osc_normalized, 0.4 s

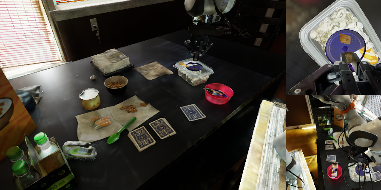R 452 -294 121, -1 2 -100, 92 39 0, 15. Camera 209 495 486, 48 -64 -60, -82 -58 -3

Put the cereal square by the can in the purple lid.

[-0.005, -0.004, -0.002, -0.010, 0.003, 0.000, 0.68]
